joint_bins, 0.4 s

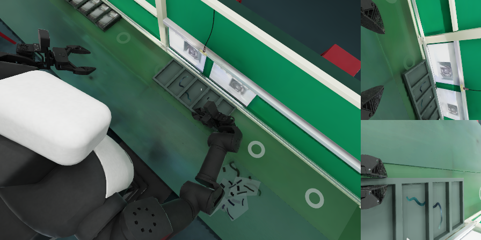R joints -31 -21 31 -62 10 1 72, 470 -62 45, -1 74 -68, 100 1 -1, 12. L joints 32 7 59 -141 1 44 -77, 275 433 259, 76 -33 -56, -40 -92 0, 92. Camera 187 -214 968, 20 19 -96, 68 -74 0

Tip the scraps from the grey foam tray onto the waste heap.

130 125 128 125 127 128 128 0 128 128 128 128 128 128 128 255
